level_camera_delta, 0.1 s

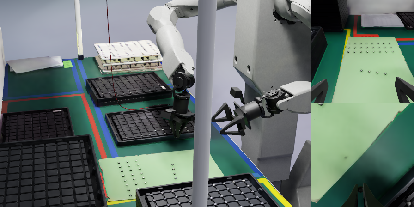R 82 829 1670, -11 98 -16, -82 0 57, 7. L 212 701 1482, -92 32 -22, -23 0 97, 89. Camera 891, 0 39 92, 100 0 0

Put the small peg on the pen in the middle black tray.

R478491531500501501495 L500498498500500500499
